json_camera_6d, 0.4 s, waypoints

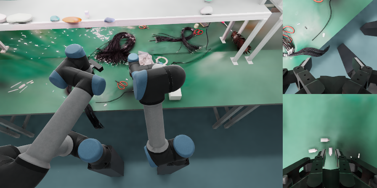R -54 -96 1264, 0 53 85, 16 84 -52, 22. L -280 -33 887, 3 53 85, 77 53 -36, 85. Camera 1049, -1 -53 -85
{"right": {"position": [-0.054, -0.096, 1.264], "rotation": [0.988, -0.135, 0.079, 0.157, 0.838, -0.522], "gripper": 0.022}, "left": {"position": [-0.280, -0.033, 0.887], "rotation": [0.637, -0.664, 0.392, 0.770, 0.529, -0.355], "gripper": 0.085}}

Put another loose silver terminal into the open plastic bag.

{"right": {"position": [-0.054, -0.091, 1.273], "rotation": [0.988, -0.134, 0.078, 0.154, 0.838, -0.524], "gripper": 0.021}, "left": {"position": [-0.280, -0.033, 0.887], "rotation": [0.637, -0.664, 0.392, 0.770, 0.529, -0.355], "gripper": 0.085}}
